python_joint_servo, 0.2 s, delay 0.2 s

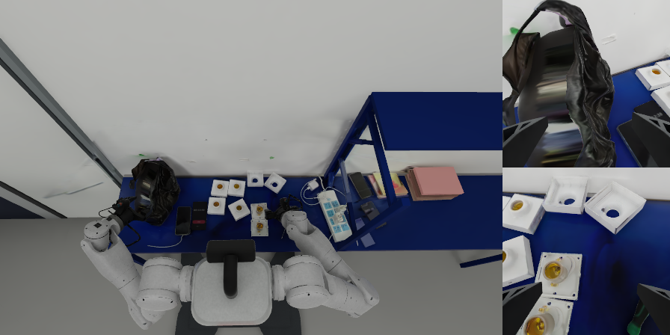R joints 72 39 -104 -129 78 45 -41, 352 -191 120, 55 19 -81, 16 -98 -12, 89. L joints 104 -72 -140 -112 15 37 -82, 363 410 222, 74 -32 -59, -39 -92 1, 90. Camera -81 -33 1395, 46 -3 -89, -2 -100 2
right.servo_j([1.261, 0.688, -1.815, -2.246, 1.360, 0.789, -0.719])
right.gripper.move(0.089)
left.servo_j([1.807, -1.261, -2.440, -1.955, 0.264, 0.646, -1.431])
left.gripper.move(0.090)

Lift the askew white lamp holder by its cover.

right.servo_j([1.405, 0.725, -1.953, -2.237, 1.368, 0.850, -0.778])
